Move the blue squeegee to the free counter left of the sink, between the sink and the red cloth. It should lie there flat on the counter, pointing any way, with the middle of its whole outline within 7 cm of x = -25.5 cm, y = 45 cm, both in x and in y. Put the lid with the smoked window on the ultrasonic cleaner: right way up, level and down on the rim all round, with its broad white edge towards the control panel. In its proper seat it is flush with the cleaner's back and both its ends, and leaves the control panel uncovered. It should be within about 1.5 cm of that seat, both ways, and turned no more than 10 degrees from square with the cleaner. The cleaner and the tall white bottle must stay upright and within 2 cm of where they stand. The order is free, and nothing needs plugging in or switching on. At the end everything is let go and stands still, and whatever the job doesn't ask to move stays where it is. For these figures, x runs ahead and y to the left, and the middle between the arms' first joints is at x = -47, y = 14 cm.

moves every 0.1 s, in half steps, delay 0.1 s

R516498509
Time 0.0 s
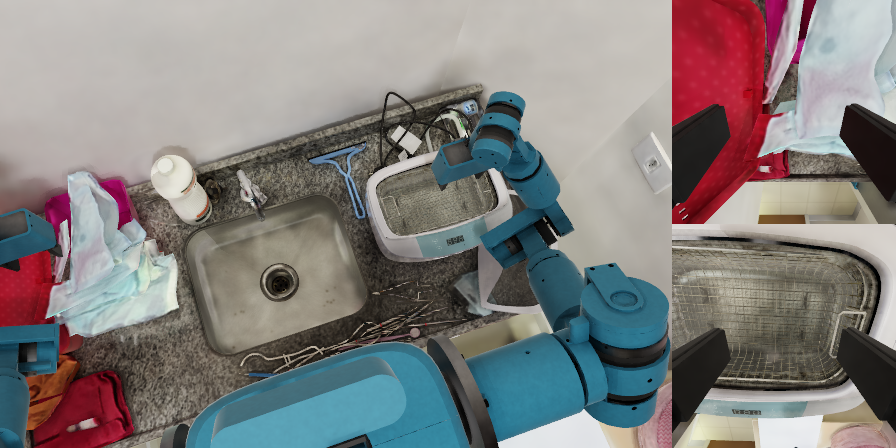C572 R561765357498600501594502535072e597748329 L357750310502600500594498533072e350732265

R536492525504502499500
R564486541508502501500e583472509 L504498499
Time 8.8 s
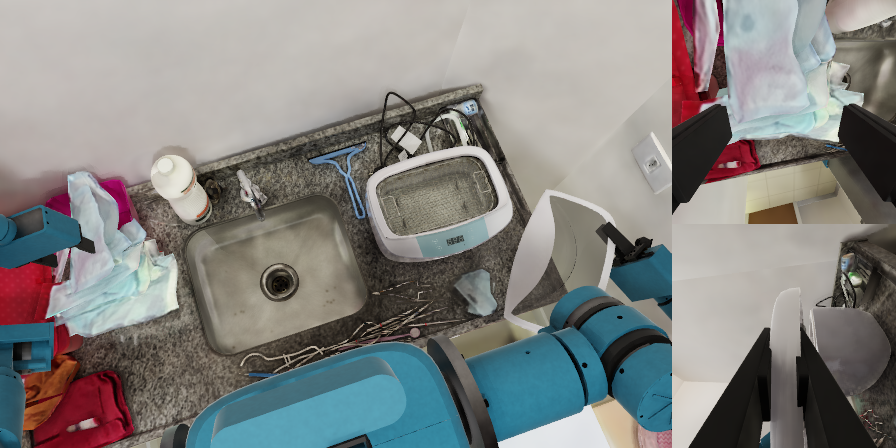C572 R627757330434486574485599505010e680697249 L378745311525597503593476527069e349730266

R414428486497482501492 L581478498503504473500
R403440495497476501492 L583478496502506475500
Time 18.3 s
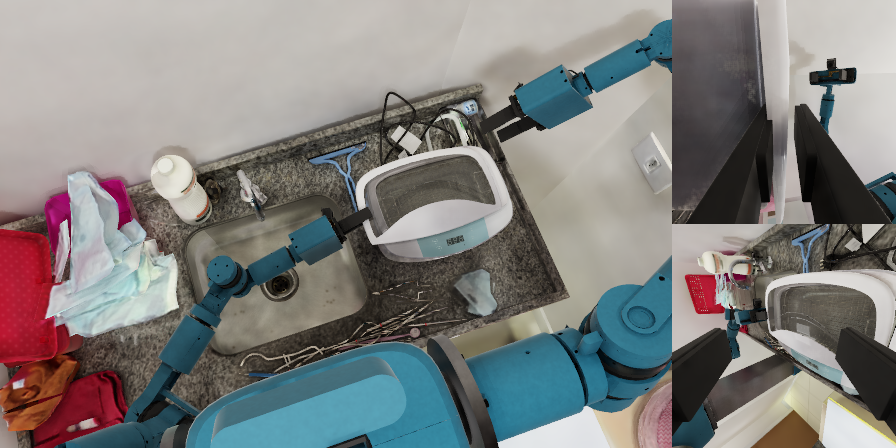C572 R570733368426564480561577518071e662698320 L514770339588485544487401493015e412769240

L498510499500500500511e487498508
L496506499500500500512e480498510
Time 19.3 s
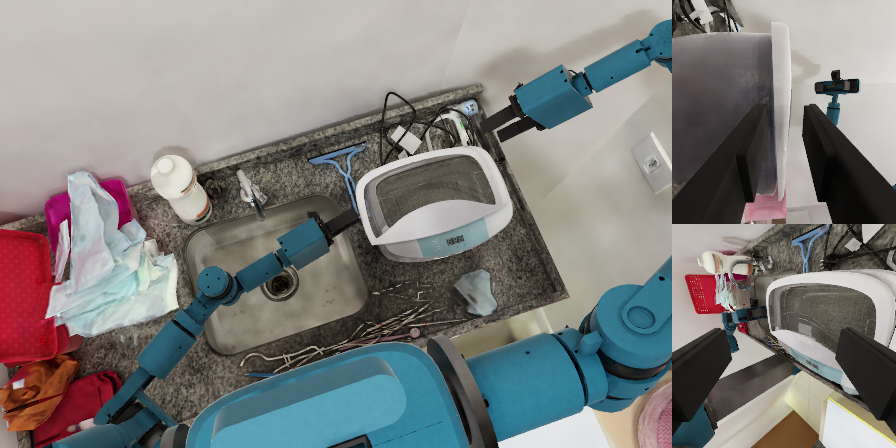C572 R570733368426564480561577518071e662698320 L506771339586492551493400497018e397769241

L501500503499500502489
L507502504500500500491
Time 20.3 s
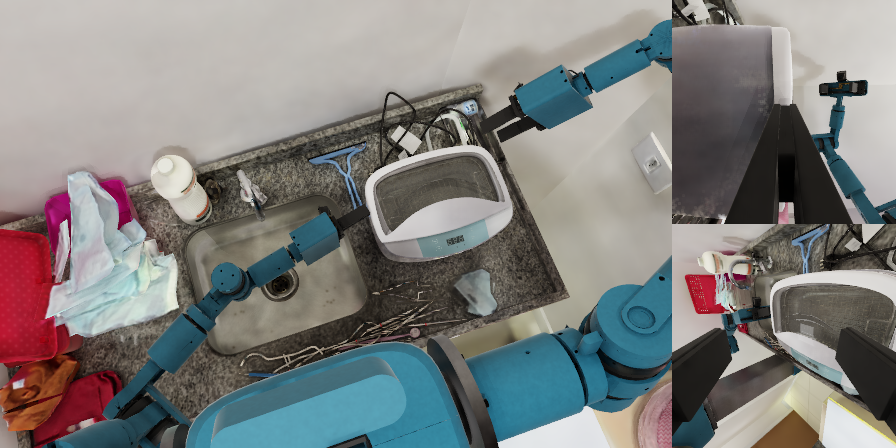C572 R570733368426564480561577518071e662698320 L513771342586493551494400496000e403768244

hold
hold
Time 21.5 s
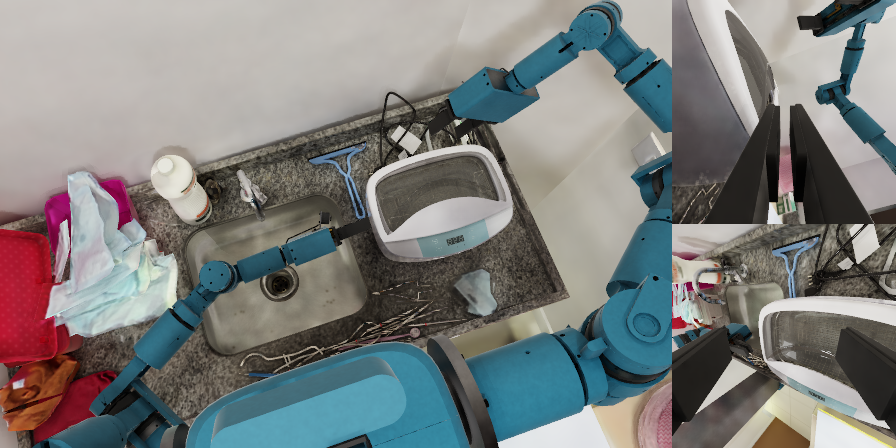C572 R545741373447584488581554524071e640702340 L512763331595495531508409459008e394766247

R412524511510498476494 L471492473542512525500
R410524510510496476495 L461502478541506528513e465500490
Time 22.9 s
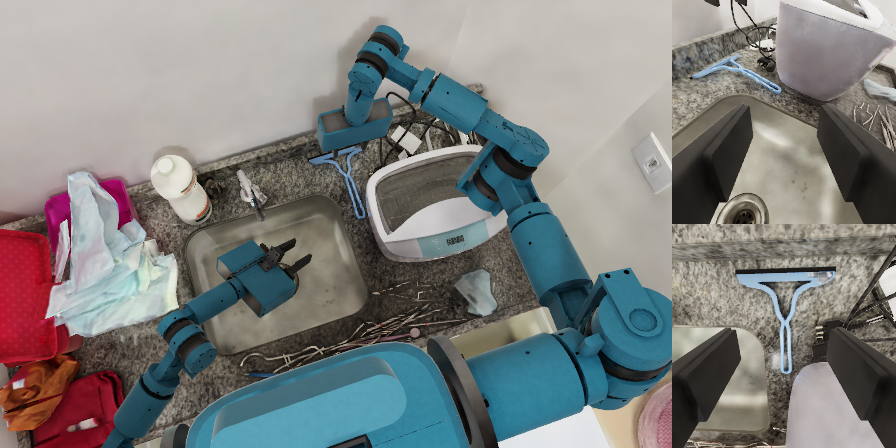C572 R504781380494600505595504531057e575719350 L475782323564549560572489432043e398776214

R497548501500500494500 L482534484500476525500
R497534501e482526484 L490524486499482516500
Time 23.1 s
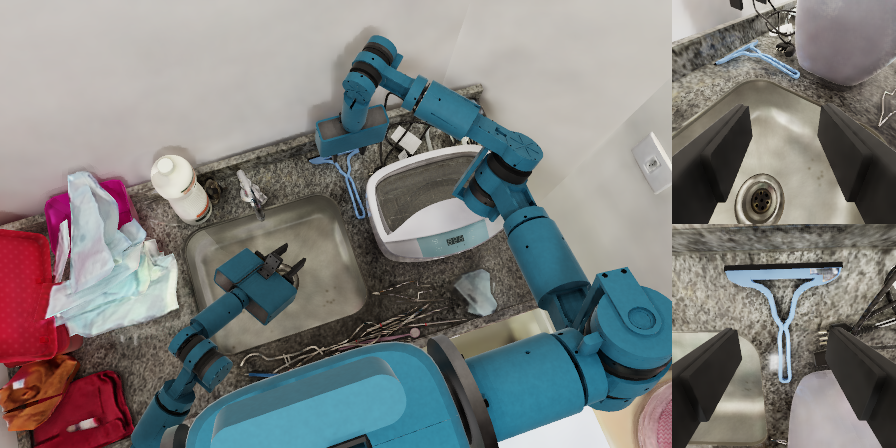C572 R503786381496600505595502531057e573721348 L472786321552554566579498439043e407776207

R498524499e486526485 L497512491499490508500
R496512499 L499506496499496504500
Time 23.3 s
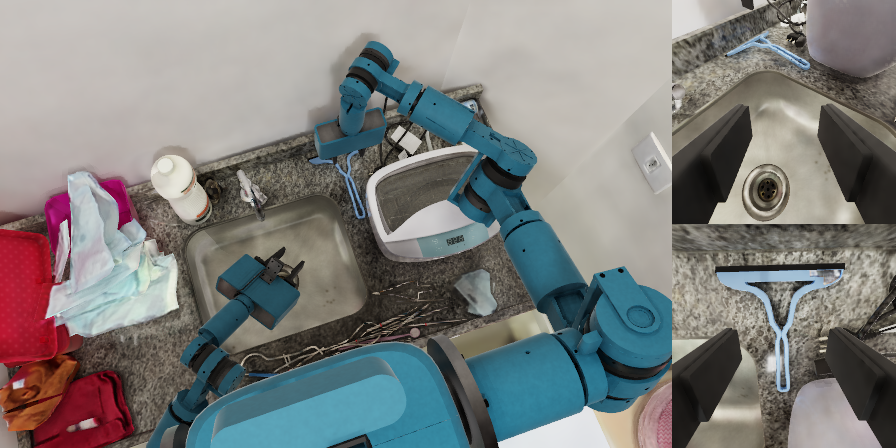C572 R503789381497600506595501532057e572723347 L472787320548556568582500442043e412776204

R498502499
hold
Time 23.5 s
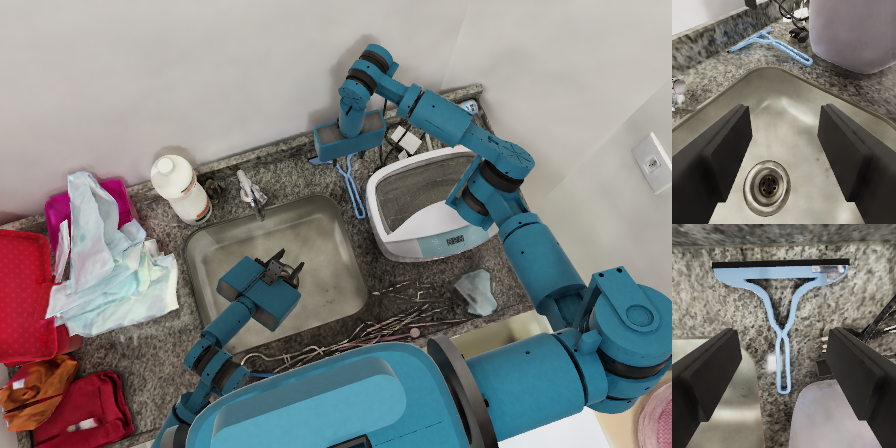C572 R503790381497600505595501532057e572724347 L472787320547556568582500443043e413776204

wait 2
R500516500501498498500
R497532501
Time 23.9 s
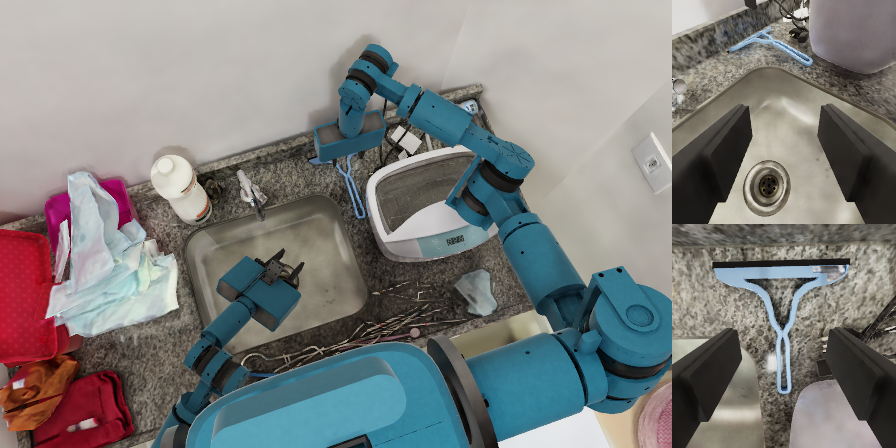C572 R503791381497600506595501532057e571724346 L472787320547556568582500443043e413776204

R496550501
R496568499500498500500
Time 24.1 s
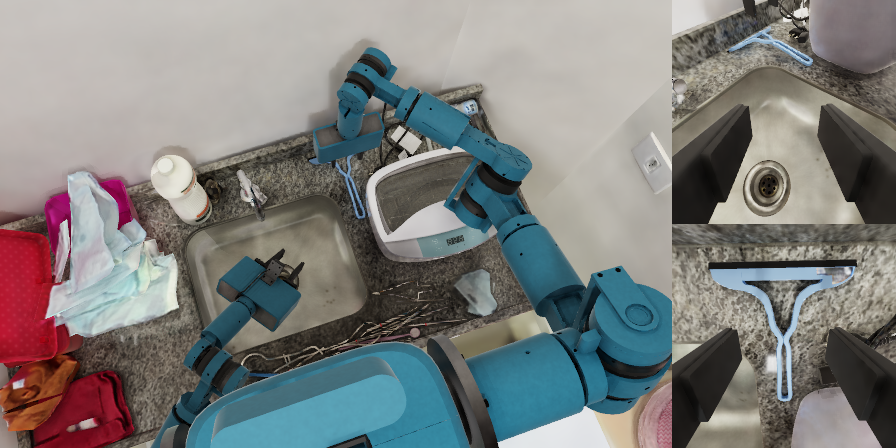C572 R502796381497600506595501532057e570726345 L472787320547556568582500443043e413776204

R498564499
R501552498
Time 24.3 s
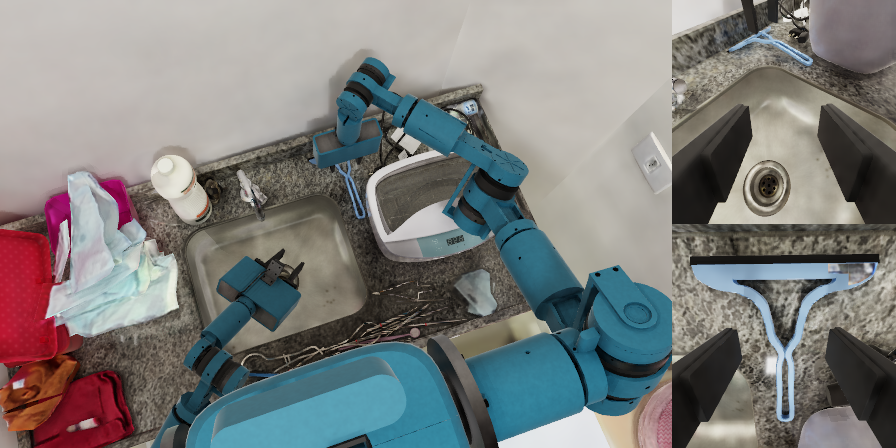C572 R502803381497600506594501533057e570729343 L472787320547556568582500443043e413776204

R501538498
R501528498
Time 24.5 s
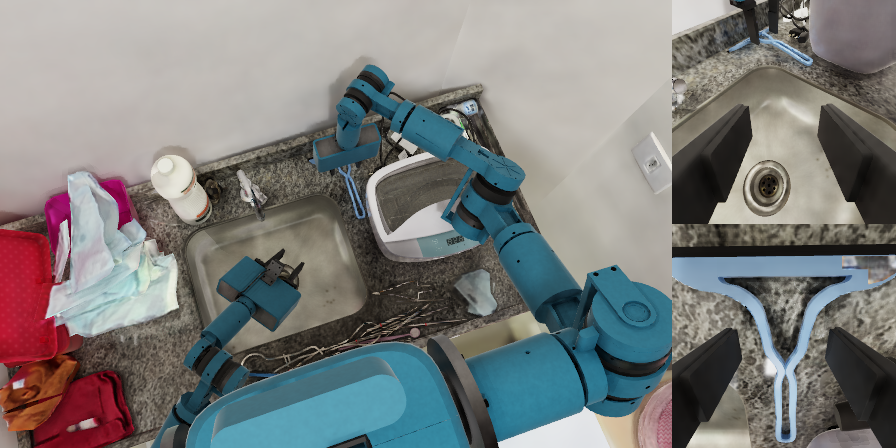C572 R502808381497600506594501533057e569730342 L472787320547556568582500443043e413776204

R500514500501500498460e493512489
R500502500501498498460e494510492
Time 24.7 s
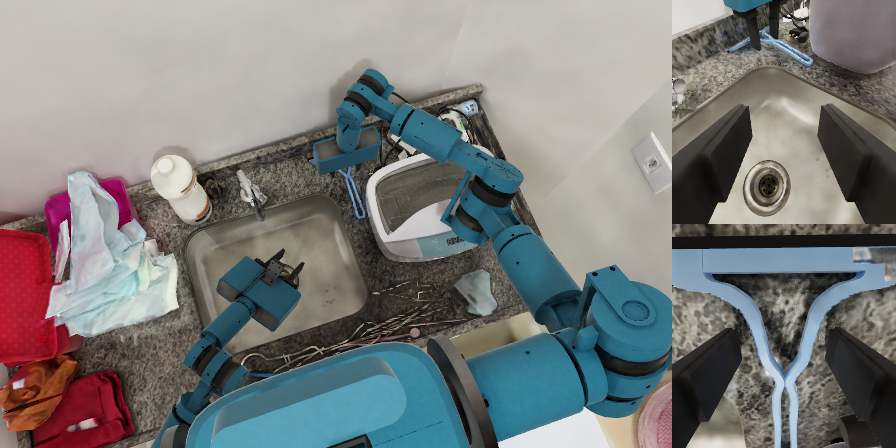C572 R502810382498600506594499533044e568731341 L472787320547556568582500443043e413776204

R497500497499498502460
R498500499500500500461
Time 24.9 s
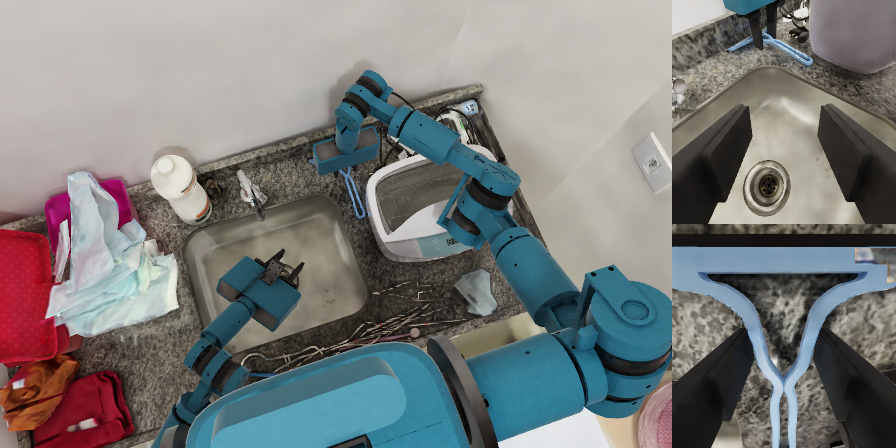C572 R502809381498600506594500534040e568732341 L472787320547556568582500443043e413776204

R500500500500500500461
R500500500500500500461
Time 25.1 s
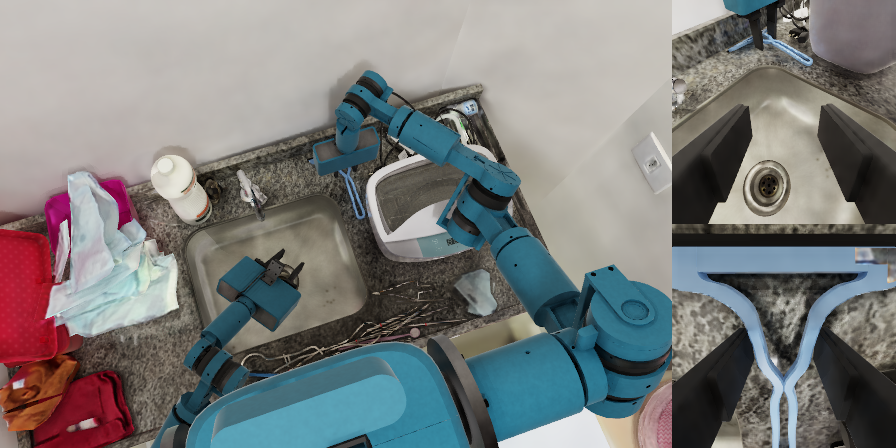C572 R502809381498600506594500534040e568732341 L472787320547556568582500443043e413776204

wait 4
R491486491
R480470483500502500490
R466460470502510501490
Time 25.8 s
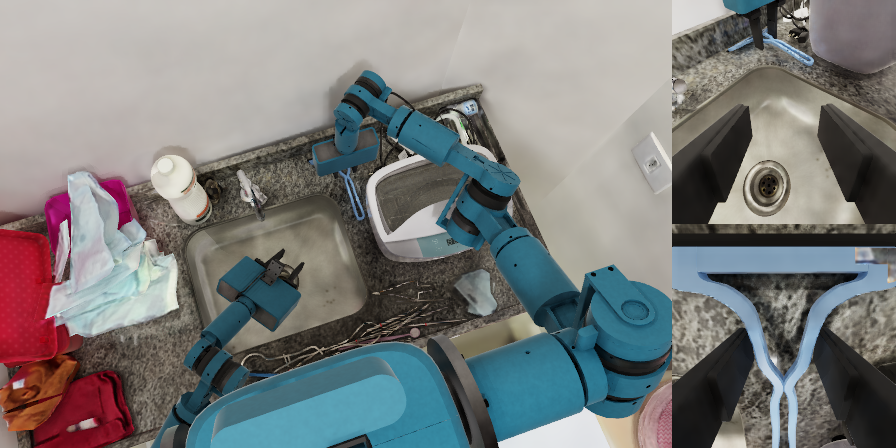C572 R501807379499600506594499533040e567731341 L472787320547556568582500443043e413776204

R455454458502514501490
R451460444500526500490
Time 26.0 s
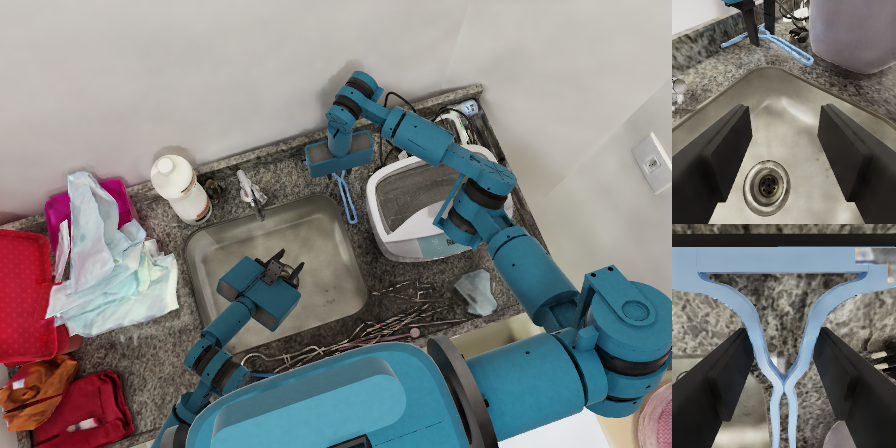C572 R496802375499600506596499527040e564731341 L472787320547556568582500443043e413776204

R449468430500540500490
R459482427500540500490
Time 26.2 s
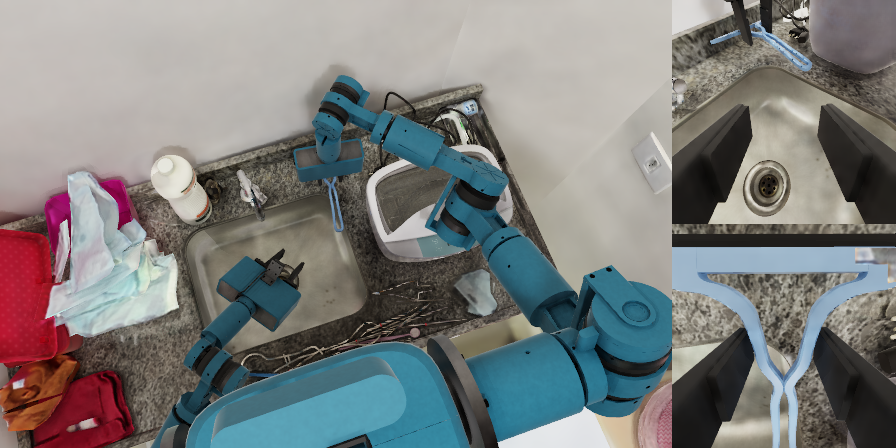C572 R491798367501600507599499511040e560731339 L472787320547556568582500443043e413776204

R468494430500540500490
R477498431500542500490
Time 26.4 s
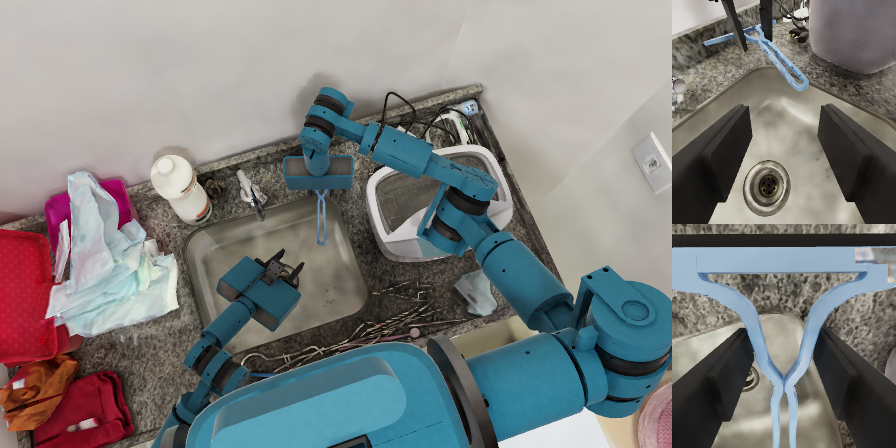C572 R487797360502600507600498494040e556732337 L472787320547556568582500443043e413776204

R482500429499542502490
R488502429499542502490
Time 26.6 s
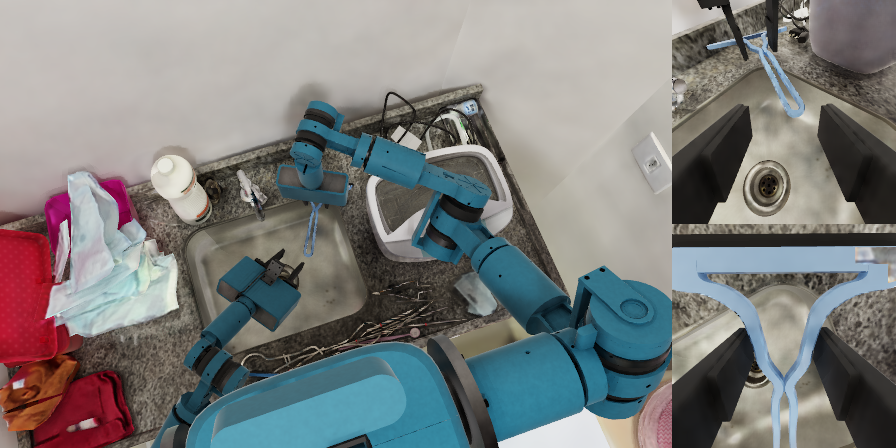C572 R486797352503600506597499477040e554735334 L472787320547556568582500443043e413776204

R491504427500542500490
R494502437500536500490
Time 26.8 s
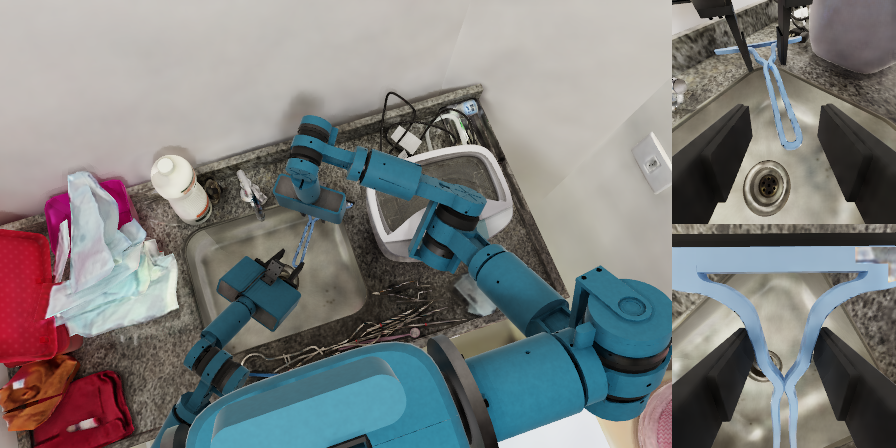C572 R485797344504600506592499461040e553738330 L472787320547556568582500443043e413776204

R496500442500530500490
R499502460500522500490
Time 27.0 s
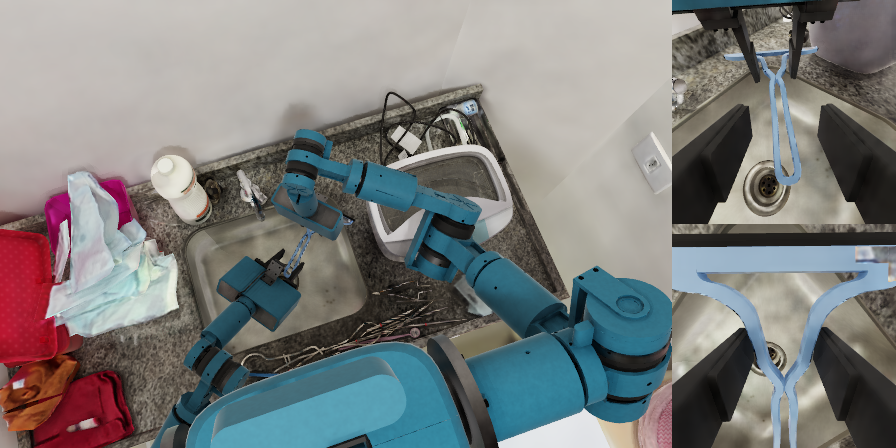C572 R484797338505600506586498450040e551740327 L472787320547556568582500443043e413776204

R499502472499512502490e500500500
R500500487498506499490e504494508
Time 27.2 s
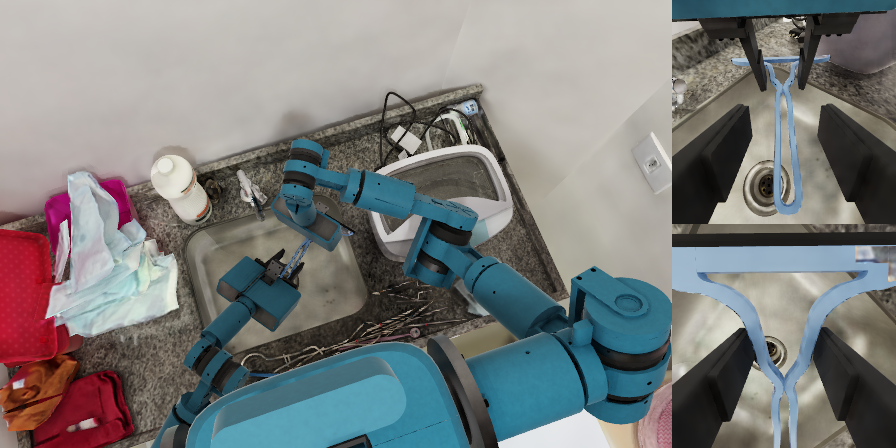C572 R484797334504600505584499445040e551741326 L472787320547556568582500443043e413776204

hold
hold
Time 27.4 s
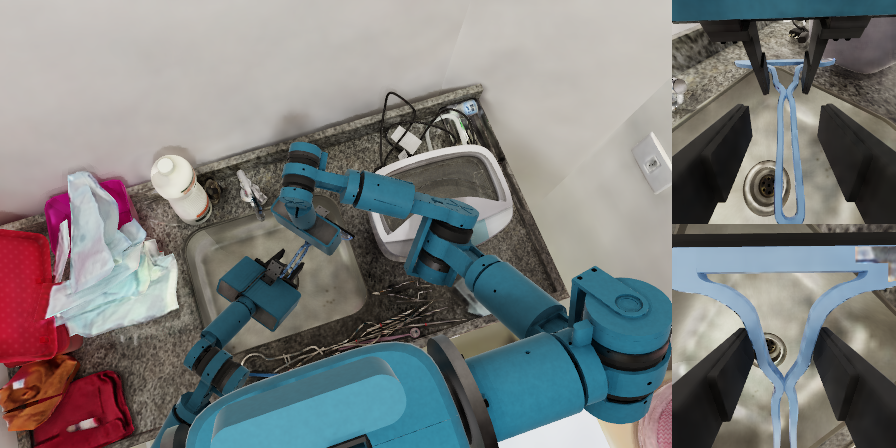C572 R484797335505600505583498445040e551741327 L472787320547556568582500443043e413776204

hold
hold
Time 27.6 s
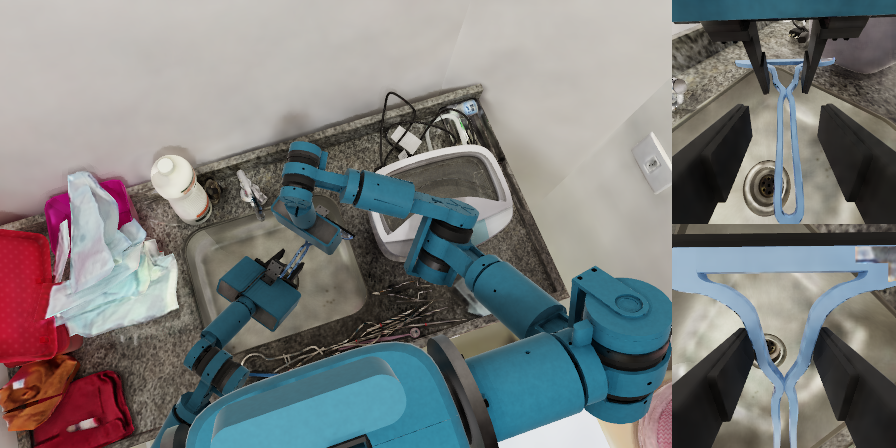C572 R484797335505600505583498445040e551741327 L472787320547556568582500443043e413776204

L507512511
L515524520
L519534525501498498494
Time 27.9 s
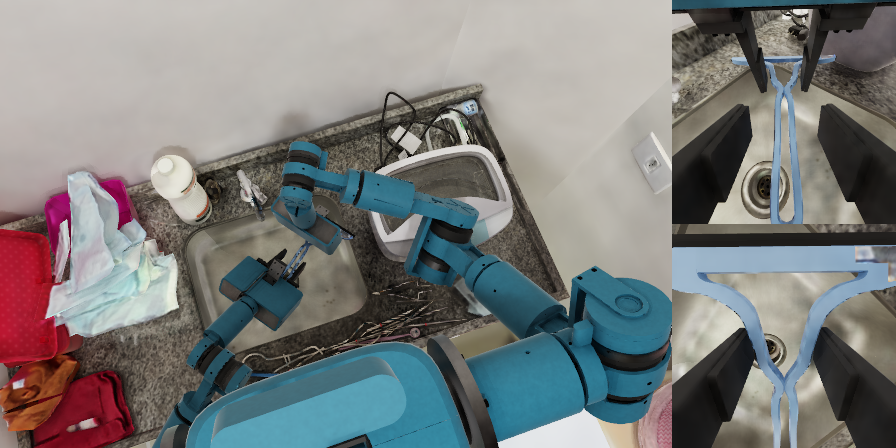C572 R484797335505600505583498445040e551741327 L474790321547557568582500443043e413776204

L523538533503498499494
L519530525
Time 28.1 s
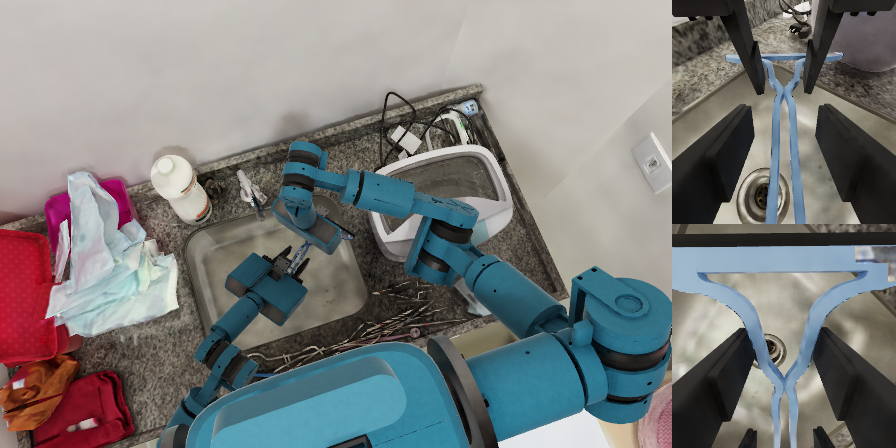C572 R484797335505600505583498445040e551741327 L476794325547556569582500443038e415776205

L513520517
L506510508501498498461
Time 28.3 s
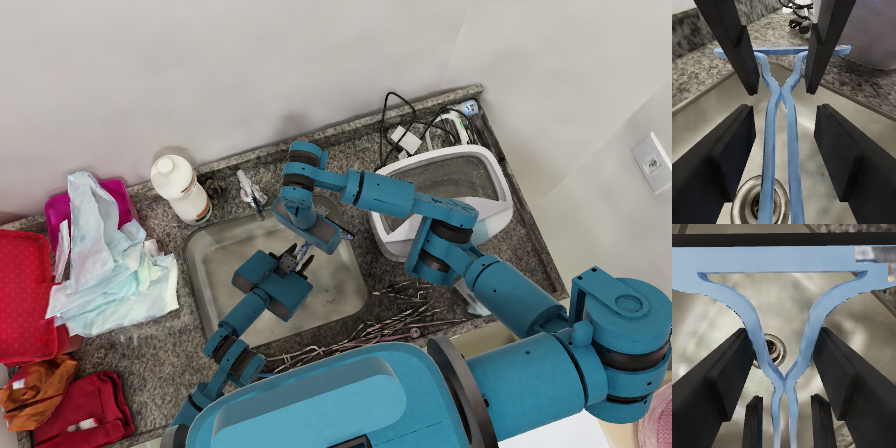C572 R484797335505600505583498445040e551741327 L478797327547556569582500443038e416776206

L499502502501498498462
L499500502500500500475e489502509
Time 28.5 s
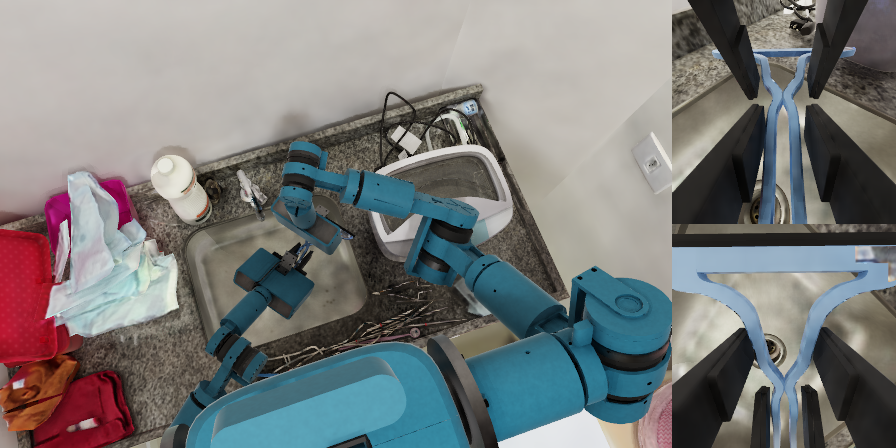C572 R484797334505600504584498445040e551741327 L478797327547555569583500444017e416776207

L500500500500500500483e489502509
L500500500500500500483
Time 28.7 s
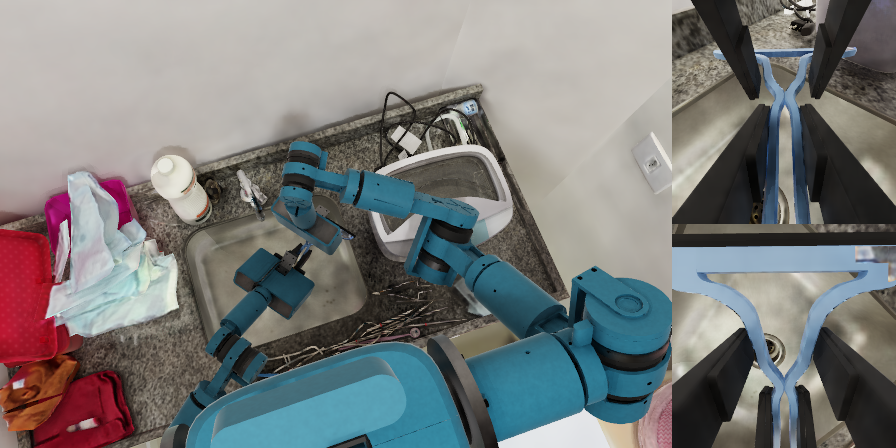C572 R484797334506600504584498445040e551741327 L478797327547555569583500444017e415776207

L500500500498500499483
hold
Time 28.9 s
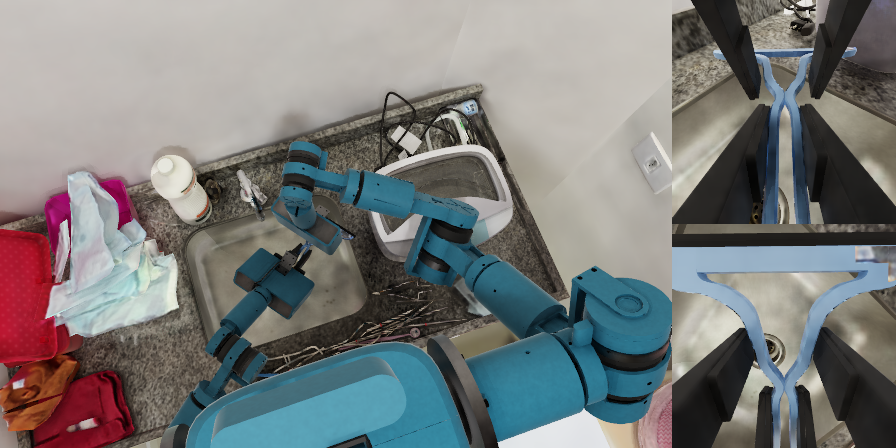C572 R484797334506600504584498445040e551741327 L478797327547555569583500444017e415776207

hold
hold
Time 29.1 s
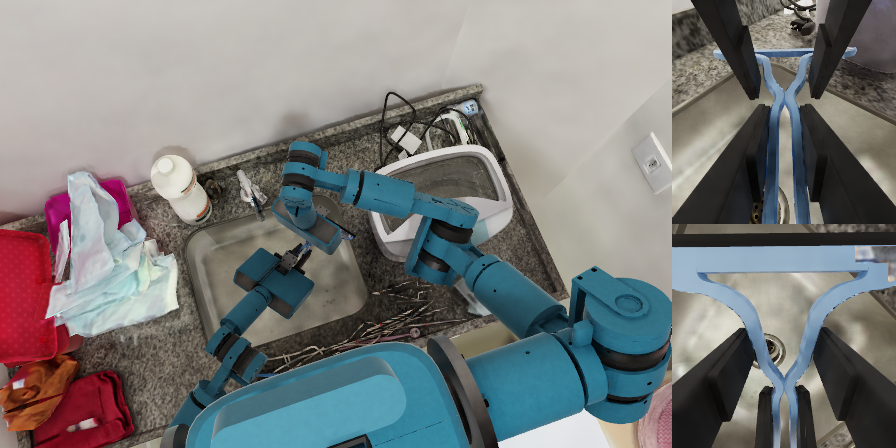C572 R484797334506600504584498445040e551741327 L478797327547555569583500444017e415776207

hold
R500500500502500501514
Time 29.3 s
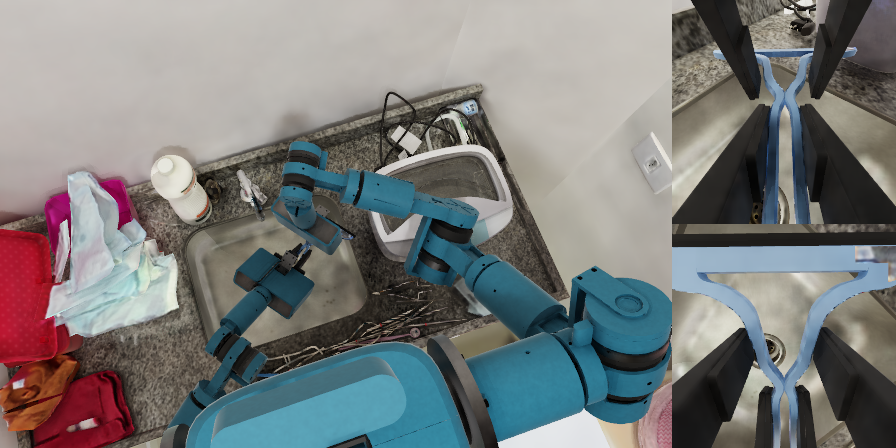C572 R484797334506600504584498445040e551741327 L478797327547555569583500444017e415776207

R498498499502500501512
R500494500500500500517
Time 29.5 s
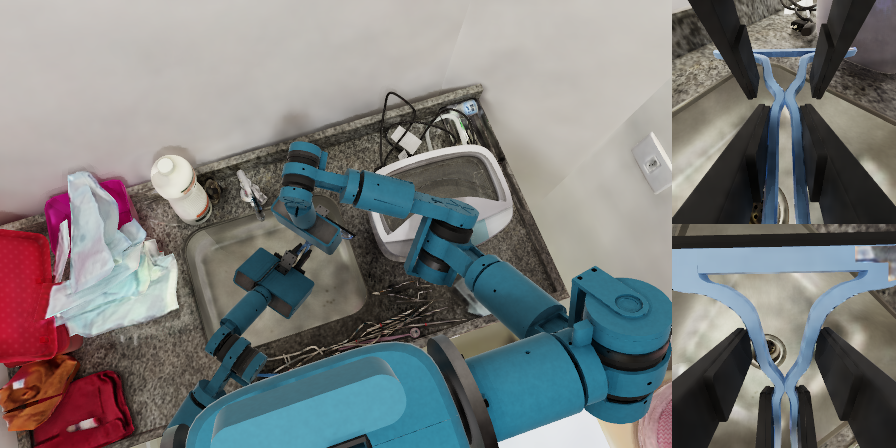C572 R484797335505600505583498445053e551741327 L478797327547555569583499444017e415776207

R500490500500500500506
R503478503
